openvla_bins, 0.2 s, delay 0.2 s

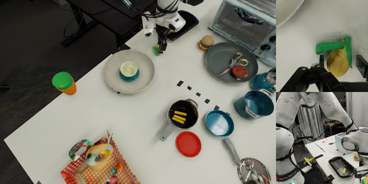R 120 -240 832, 0 45 89, -5 -89 45, 59. Camera 654, 0 -45 -89

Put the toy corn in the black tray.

128 128 128 128 128 128 5
